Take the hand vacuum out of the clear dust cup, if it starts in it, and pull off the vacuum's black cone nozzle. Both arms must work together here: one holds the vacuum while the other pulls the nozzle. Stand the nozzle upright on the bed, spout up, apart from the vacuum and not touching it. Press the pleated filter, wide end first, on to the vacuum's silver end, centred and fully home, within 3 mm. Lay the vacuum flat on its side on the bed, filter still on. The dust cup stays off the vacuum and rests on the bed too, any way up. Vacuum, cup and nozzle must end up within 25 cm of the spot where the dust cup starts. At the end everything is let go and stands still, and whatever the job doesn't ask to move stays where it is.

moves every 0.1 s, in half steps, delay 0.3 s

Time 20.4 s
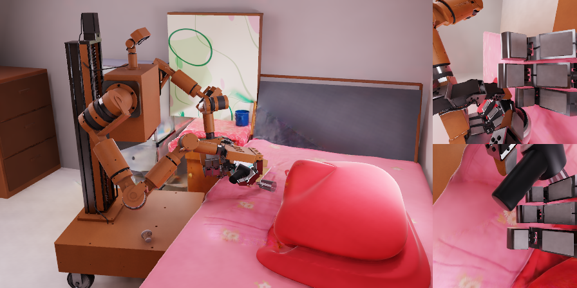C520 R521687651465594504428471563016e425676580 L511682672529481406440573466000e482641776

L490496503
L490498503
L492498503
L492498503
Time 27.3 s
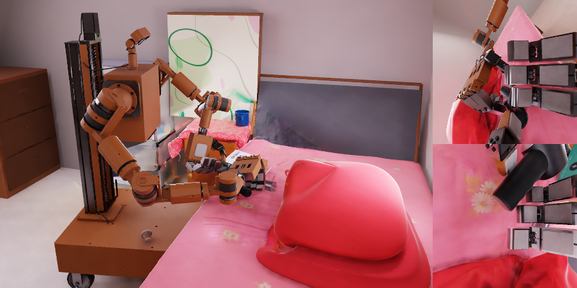C520 R527702648506600499406505466016e437665567 L503682680574491434441538429009e480648781

hold
hold
hold
L515514505494480517500e497510510
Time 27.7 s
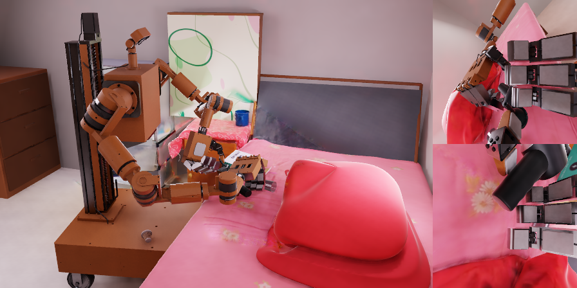C520 R527702648506600499406505466016e437665567 L503683681578495438443533425009e479649783

L546542517480440556500e489526529
L570562533471412584500e483538544
L560552534475426569500e484532538
L526524515489468529500e492514519
L504504504498494504500
hold
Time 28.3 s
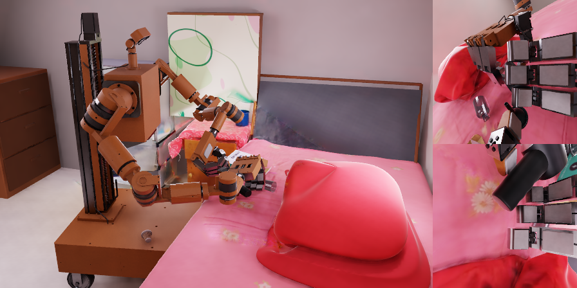C520 R527702648506600499406505466016e437665567 L513691686594525477475503403009e477654788

hold
hold
hold
R500506500 L500510500
